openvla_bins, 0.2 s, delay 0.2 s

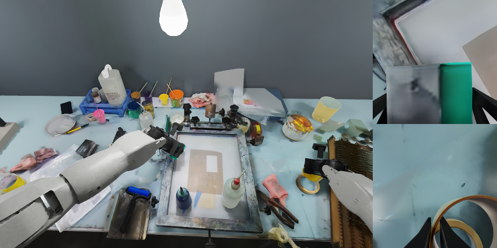R 582 201 888, 13 13 98, 98 15 -15, 10. L -57 116 896, 31 31 90, 81 40 -42, 83. Base. Camera 898, -2 -67 -74

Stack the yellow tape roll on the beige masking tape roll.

116 141 121 127 124 124 0 165 127 129 128 161 163 119 128 128 128
